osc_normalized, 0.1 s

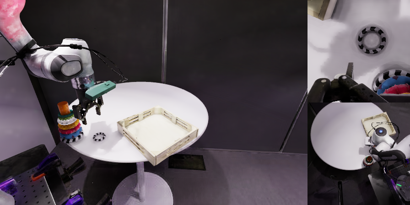R 396 150 109, 1 0 -100, -94 -33 -1, 82. Camera 180 -485 528, 61 63 -48, 72 -69 0

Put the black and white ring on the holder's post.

[0.005, -0.005, -0.043, 0.000, 0.000, 0.000, -0.84]
